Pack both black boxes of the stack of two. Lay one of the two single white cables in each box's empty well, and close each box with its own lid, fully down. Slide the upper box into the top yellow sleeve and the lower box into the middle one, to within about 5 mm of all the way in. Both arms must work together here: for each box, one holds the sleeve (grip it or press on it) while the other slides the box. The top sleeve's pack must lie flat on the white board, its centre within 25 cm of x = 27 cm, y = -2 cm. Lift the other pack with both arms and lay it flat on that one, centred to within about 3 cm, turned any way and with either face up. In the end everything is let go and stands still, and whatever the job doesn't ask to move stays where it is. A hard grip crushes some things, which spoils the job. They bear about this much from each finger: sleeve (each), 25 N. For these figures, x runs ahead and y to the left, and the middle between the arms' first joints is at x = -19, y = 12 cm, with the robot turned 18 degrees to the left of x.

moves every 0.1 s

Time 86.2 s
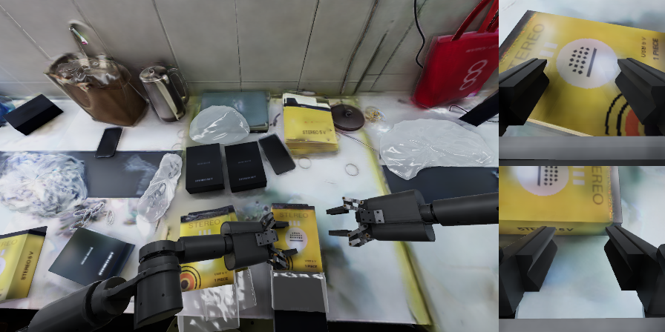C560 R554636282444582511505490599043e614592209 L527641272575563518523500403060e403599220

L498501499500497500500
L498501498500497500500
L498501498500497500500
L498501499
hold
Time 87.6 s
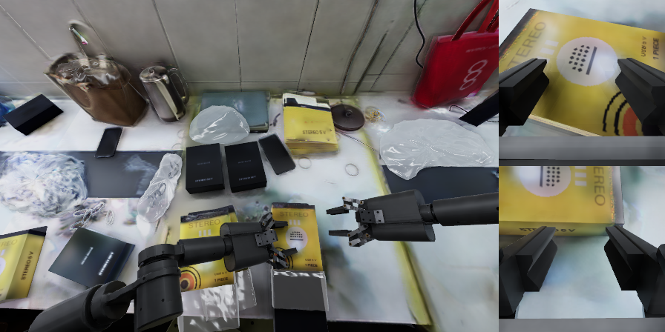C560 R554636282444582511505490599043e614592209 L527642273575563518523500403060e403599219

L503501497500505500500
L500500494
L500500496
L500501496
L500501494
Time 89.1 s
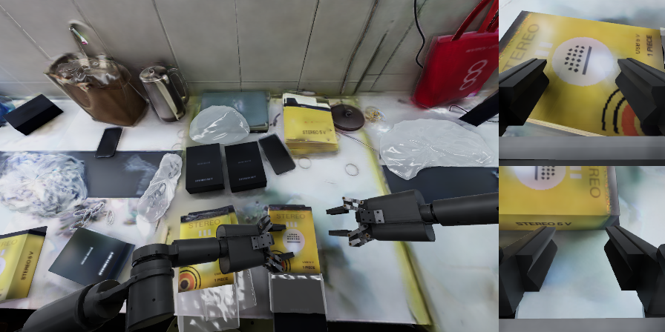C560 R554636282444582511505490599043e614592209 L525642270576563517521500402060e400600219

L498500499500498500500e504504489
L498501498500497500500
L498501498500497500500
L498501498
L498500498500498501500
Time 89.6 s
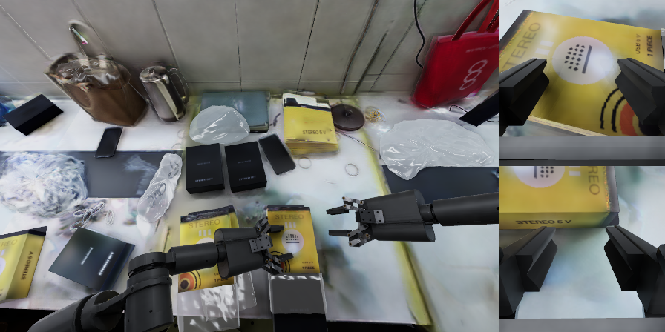C560 R554636282444582511505490599043e614592209 L524642270575563520525500403060e401602214

L498500498500497501500
L499501498500497500500
L499501498
L498500498500498500500
hold
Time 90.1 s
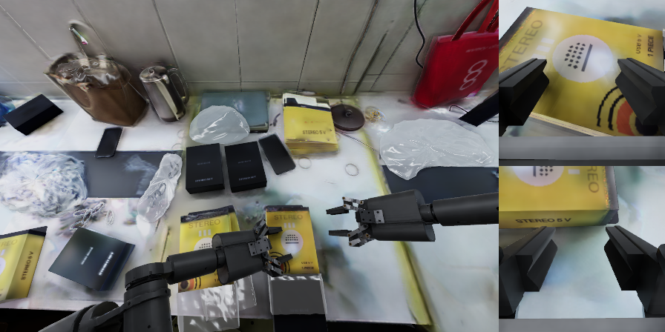C560 R554636282444582511505490599043e614592209 L523642269574563523530500405060e401603211

hold
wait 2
R499500500e499500500
R496499498499501500500e499500501
R493498496497502500500e498500502
R490497493495502501500e497500504
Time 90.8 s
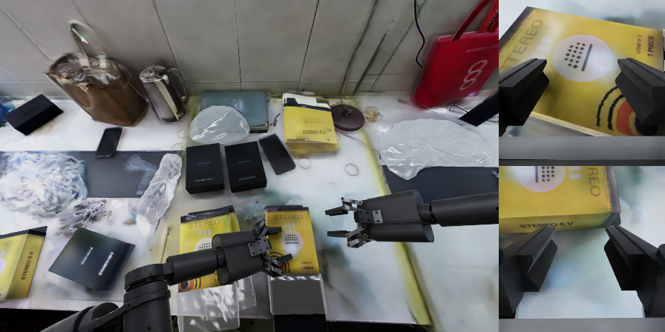C560 R552635281444582510508493599043e614592210 L523642269574563524530500405060e401603210

R486496491494503501500e497499504
R483495489493504501500e496499505
R481494486492503501500e495499506
R480493484491504501500e494499508
R479492482490505500500e494498508
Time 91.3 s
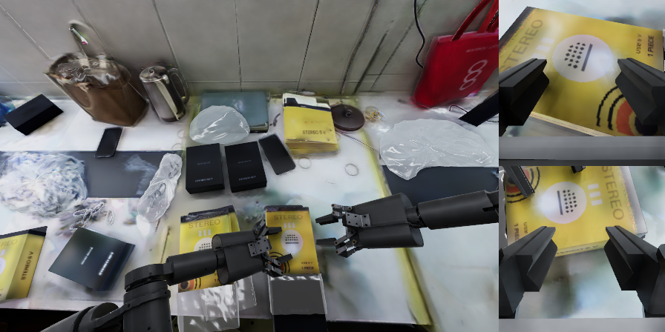C560 R543632274443582502516509598043e611591213 L523642269574563524530500405060e401603210

R479492480489505500500e494497510
R479492478488505499500e493497511
R479491476487505498500e492497512
R480491475487505497500e492496512
R482491474487505496500e492496512
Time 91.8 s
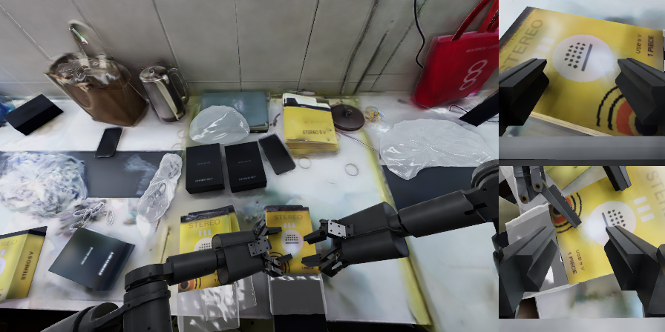C560 R532628262445583488528531591043e608589219 L523642269574563524530500405060e401603210

R484491473487506495500e492496512
R486491472488506494500e492496511
R488492471488506492500e491495512
R490492471488507491500e491494513
R493492472490507490500e492494512
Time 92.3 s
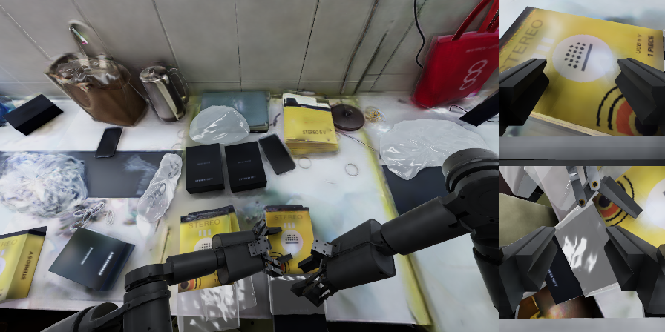C560 R525624247454585475546547576043e604587225 L523642269574563524530500405060e401603210

R497493472490506490500e492494512
R499494473491506489500e492493512
R502495475492507488500e492493512
R504495477493507487500e492493511
R506495478494507487500e492492511
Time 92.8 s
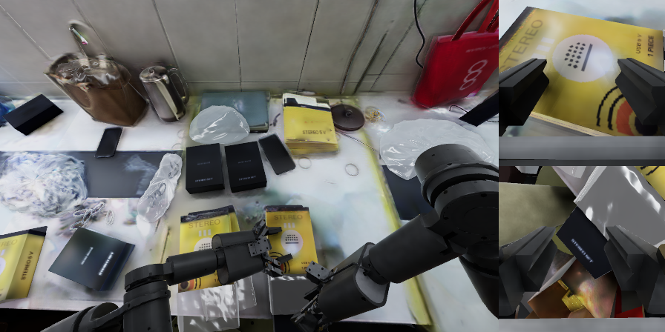C560 R526621233469589466566546560043e600583231 L523642269574563524530500405060e401603210

R508496480496507488500e493493510
R510497482497507488500e494493509
R510497484498506488500e493492510
R511497486499506488500e493492510
R511498488499506489500e494493508
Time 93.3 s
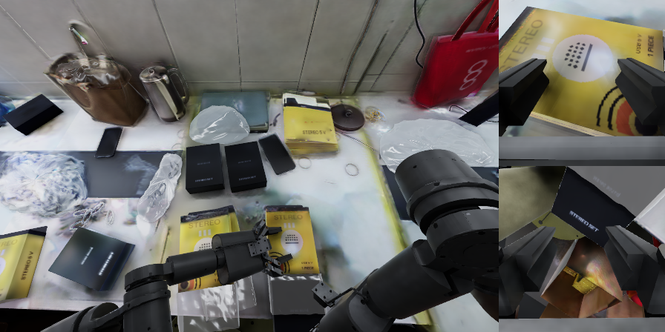C560 R531619225485592464582532547043e597580235 L523642269574563524530500405060e401603210

R511498490500506490500e494493507
R510498492500505490500e495494507
R509498494500504492500e495494506
R508498495501504494500e497496504
R507499496501503495500e497497503
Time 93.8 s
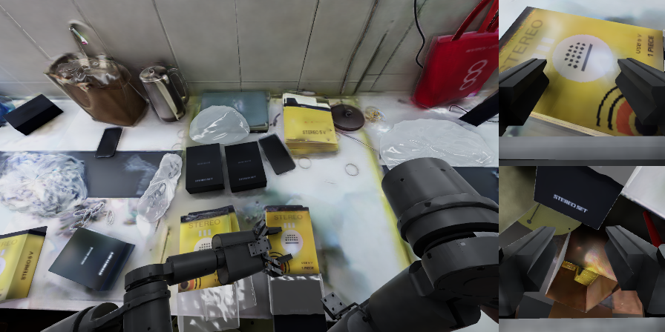C560 R536618221496594465590518539043e595577238 L523642269574563524530500405060e401603210

R505499498501501496500e497497503
R503499499e498498502
Re499499501
hold
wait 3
R494514488494507497500e500507494
